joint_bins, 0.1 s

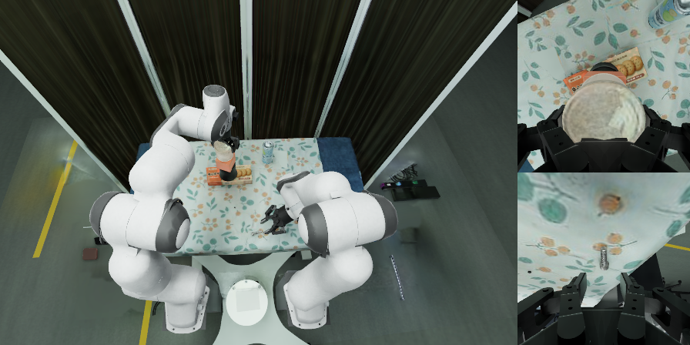R joints 31 0 -24 -165 68 130 -25, 251 -88 66, -20 69 -70, -96 -28 0, 40. L joints -8 3 -10 -116 1 119 -42, 536 88 278, 0 0 -100, -35 -94 0, 78. Camera -106 -23 1238, 47 -3 -88, -3 -100 2

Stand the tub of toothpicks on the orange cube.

129 131 130 129 132 128 126 121 128 128 128 128 128 128 128 115
